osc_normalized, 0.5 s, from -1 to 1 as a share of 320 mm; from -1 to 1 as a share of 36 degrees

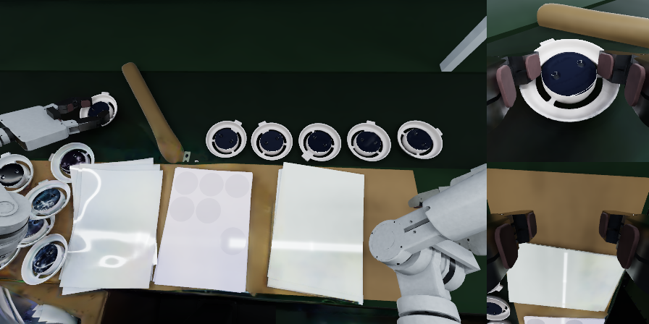R 371 -611 127, -2 0 -100, -100 0 2, 101. L 794 450 25, 69 -48 -55, -59 -81 -3, 78. Camera 280 -169 825, 35 6 -93, 4 -100 -5

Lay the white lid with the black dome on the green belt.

[0.000, 0.000, 0.000, 0.000, 0.000, 0.000, -1.00, 0.000, 0.001, 0.001, -0.001, 0.007, 0.002, -0.93]
